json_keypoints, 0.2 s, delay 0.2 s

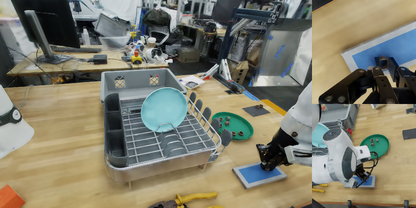R 327 86 32, 1 0 -100, 37 93 1, 18. Camera 125 539 480, 79 -20 -58, -21 -98 5
{"arm": {"points": [326.0, 85.7, 152.3, 320.2, 68.1, 32.2, 334.5, 103.7, 32.4]}}

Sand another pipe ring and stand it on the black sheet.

{"arm": {"points": [317.4, 61.9, 153.1, 313.9, 52.1, 33.1, 321.3, 70.7, 33.0]}}
